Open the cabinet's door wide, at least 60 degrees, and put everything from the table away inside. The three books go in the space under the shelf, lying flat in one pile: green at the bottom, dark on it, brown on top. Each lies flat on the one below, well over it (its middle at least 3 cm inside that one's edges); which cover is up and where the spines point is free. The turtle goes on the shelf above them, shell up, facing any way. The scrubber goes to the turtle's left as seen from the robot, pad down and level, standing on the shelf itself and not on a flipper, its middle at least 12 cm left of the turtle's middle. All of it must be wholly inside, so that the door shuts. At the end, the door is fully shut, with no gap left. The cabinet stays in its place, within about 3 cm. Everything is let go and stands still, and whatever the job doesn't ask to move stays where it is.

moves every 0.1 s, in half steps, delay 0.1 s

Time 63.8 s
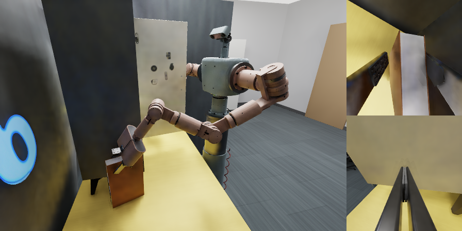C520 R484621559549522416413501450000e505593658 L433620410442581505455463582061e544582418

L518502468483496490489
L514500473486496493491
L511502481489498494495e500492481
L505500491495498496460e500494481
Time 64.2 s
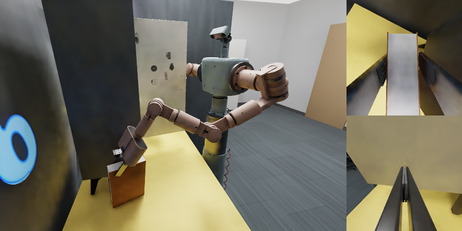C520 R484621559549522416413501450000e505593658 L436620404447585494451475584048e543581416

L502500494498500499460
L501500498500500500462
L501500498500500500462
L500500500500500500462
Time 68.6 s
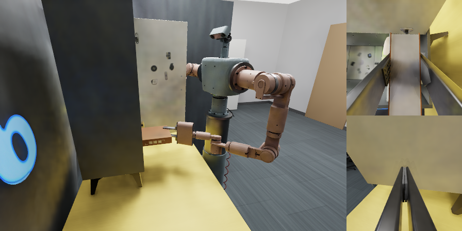C520 R484621559549522416413501450000e505593658 L478616499405501530501600501039e611615428

L369494492
L374496489497498501490
L401508486
L424514486e413470482
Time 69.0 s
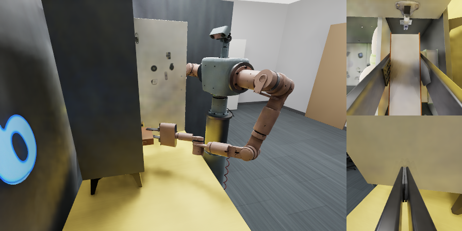C520 R484621559549522416413501450000e505593658 L453617497404501529502600502039e588612427

L452512491e436474482
L472510494
L486508497
L494506498
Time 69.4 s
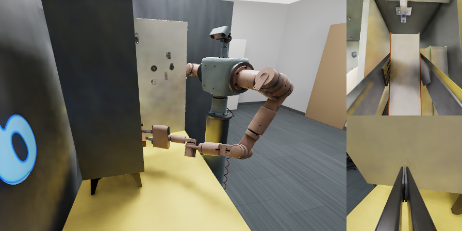C520 R484621559549522416413501450000e505593658 L446620496404501529501600501039e578608425

L498502499499500502536
L498500499499500502536
L498498499500500500524
hold
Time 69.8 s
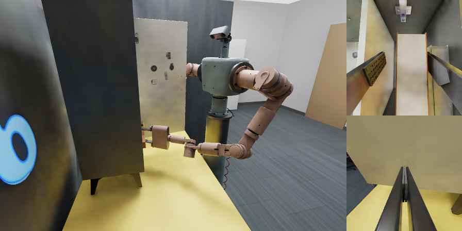C520 R484621559549522416413501450000e505593658 L446620496404500529500600500073e577608425

hold
hold
L516506497
L531512492
L562510482
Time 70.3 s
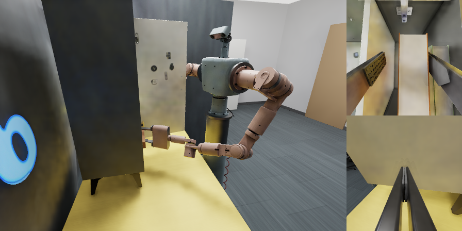C520 R484621559549522416413501450000e505593658 L448620495404500529500600501073e581609423

L586506473
L573504473
L551504476
L526488486500498500488e522502480
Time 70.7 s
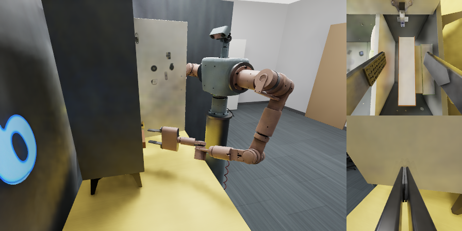C520 R484621559549522416413501450000e505593658 L463620491405500530500600500073e591612419

L508468494500500500488e510500491
L492466497501500498483
L479468493503500499486
L460482492503500499494
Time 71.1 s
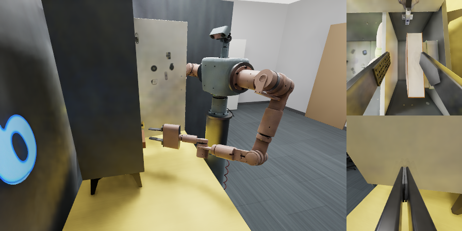C520 R484621559549522416413501450000e505593658 L462614489404500529500600500052e592611417

L445494489
L437496486e438480489
L437496486e436476488
L453496490
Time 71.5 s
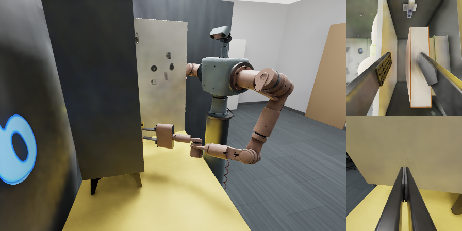C520 R484621559549522416413501450000e505593658 L450614487404501529501600501051e584609417

L469496493
L482496498
L488498498
L496498501
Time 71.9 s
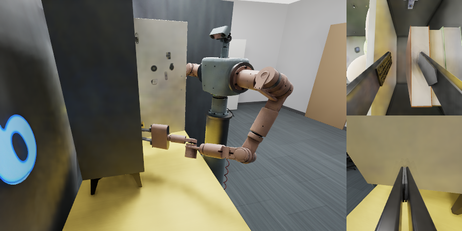C520 R484621559549522416413501450000e505593658 L446614485404500528501600500051e579607416

hold
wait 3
R503500492 L515500501
R505500485 L527500503
R511500474498502499500 L559502502
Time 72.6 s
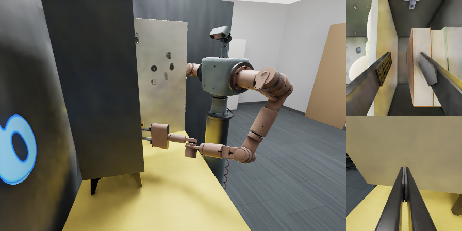C520 R484621558549522415413501450000e505593658 L448613487404500529500600500051e582608415

R515500465 L585504494
R514500467500504500500 L602508464502500501514
R510500472 L606508436502500501514
R512500472500506500500 L595510411499498502517
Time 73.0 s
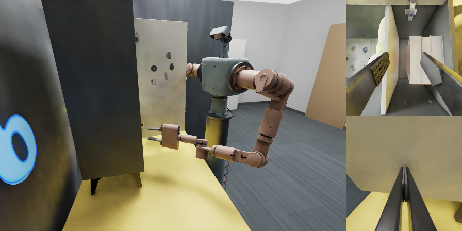C520 R486621551547521414412500452000e507595657 L467613481404499530499600501064e596609407

R510500465500508500500 L585510399500498500512e569462391
R513500452500514500500 L574508388497500501509e555446382
R513500441500518500500 L569508384496500501506
R510500425500522500500 L563504384
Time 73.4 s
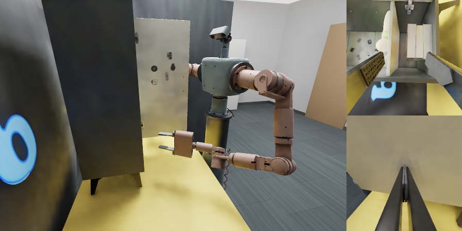C520 R489621542539522410408501461000e512599656 L483614459404498529498600502081e610601387

R506500411500526500500 L559502387496500499500
R498500406500528500500e551540463 L549502405e536426422
R491500407500530500500e548540454 L539502420494500498500
R479498410499530502500 L525500447
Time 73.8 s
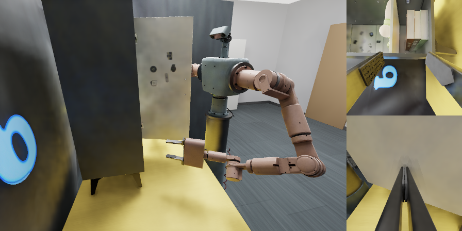C520 R488621523520523405402501480000e521605650 L493614440404499529500600501081e619589372

R470498411499530502500 L517500466
R461496418500534500500 L507500486
R452496421500538500500 L502498494
R445498427501540503500
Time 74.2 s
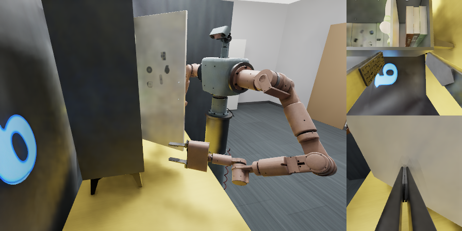C520 R479622506495524403400501505000e528611639 L495614436404500528500600500081e621584368

R439496432501542503500
R437496444499540502500
R438496453499538502500
R443496463500534500500
